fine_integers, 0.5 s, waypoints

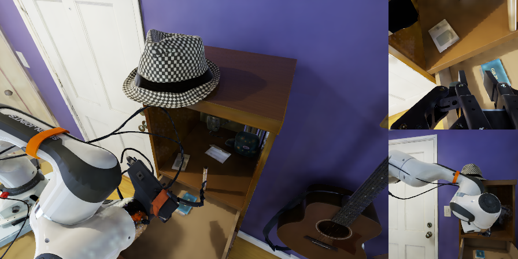R 393 -513 -314, 72 38 -59, 15 -91 -40, 28. Camera 255 -813 202, 50 59 -64, 76 -65 1
39345,-51296,-31401,-24697,408,-11010,2823

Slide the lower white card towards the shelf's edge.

47401,-46096,-32475,-23730,-7379,-12794,1446
